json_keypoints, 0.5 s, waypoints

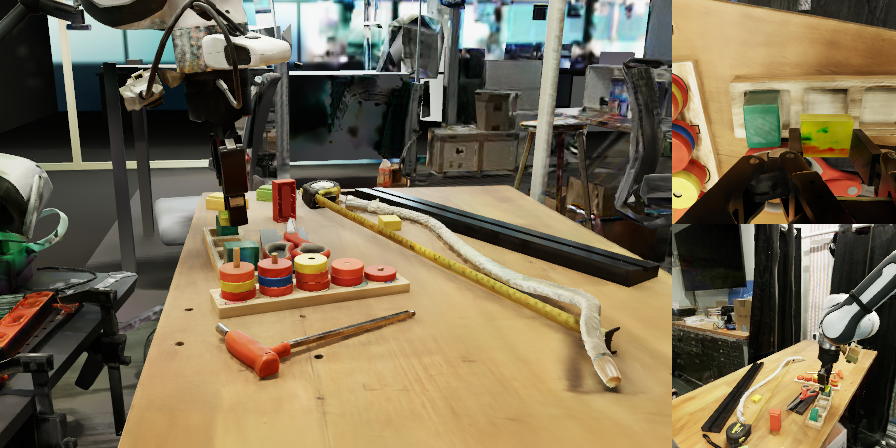R 443 -11 70, 8 2 -100, -31 95 -1, 33. Camera 600 -754 265, -4 96 -27, 100 5 0
{"arm": {"points": [433.6, -13.1, 189.7, 451.7, -36.6, 70.4, 435.1, 14.2, 69.9]}}

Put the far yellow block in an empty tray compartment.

{"arm": {"points": [429.7, -4.9, 180.7, 444.8, -10.6, 61.4, 438.1, 8.6, 61.3]}}
